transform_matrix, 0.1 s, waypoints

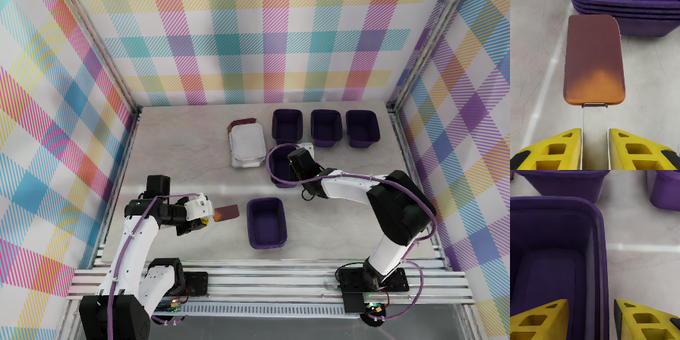R 380 -113 71, 71 3 -70, 4 -100 -1, 31. L 175 209 124, 24 -57 -78, -97 -22 -13, 16. Camera -159 26 947, 52 2 -85, -1 -100 -4
right matrix: 0.700 0.040 0.713 0.380 0.023 -0.999 0.033 -0.113 0.713 -0.007 -0.701 0.071; gripper: 0.031
left matrix: 0.103 -0.966 0.236 0.175 -0.788 -0.224 -0.573 0.209 0.607 -0.127 -0.785 0.124; gripper: 0.016

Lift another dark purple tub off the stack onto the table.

right matrix: 0.688 0.043 0.724 0.361 0.021 -0.999 0.039 -0.119 0.725 -0.011 -0.688 0.107; gripper: 0.032
left matrix: 0.076 -0.968 0.240 0.175 -0.775 -0.208 -0.596 0.204 0.627 -0.141 -0.766 0.128; gripper: 0.000
